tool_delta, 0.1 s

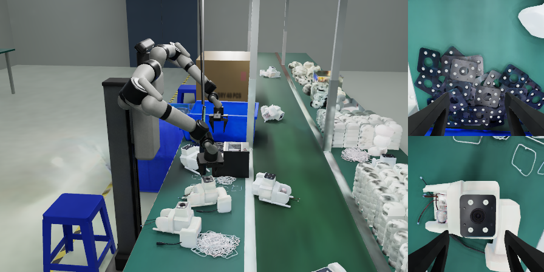R 20 722 1516, -8 95 31, 98 1 22, 58. L 82 721 2063, 1 99 -14, -99 3 12, 56. Camera 870, 0 34 94, 100 0 0

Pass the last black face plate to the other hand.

R500500500500500500501 L487490506499498493499
